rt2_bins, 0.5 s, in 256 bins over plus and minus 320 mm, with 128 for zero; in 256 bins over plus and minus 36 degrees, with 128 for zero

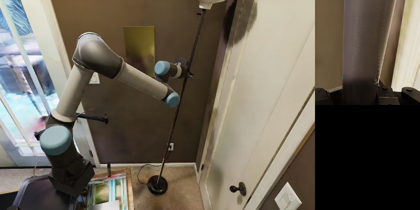R 695 -439 1307, 78 -46 -42, -50 -86 0, 0. Camera -351 -582 1799, 77 28 -58, 34 -94 0

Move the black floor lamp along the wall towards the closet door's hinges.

0 126 135 128 128 128 128 255
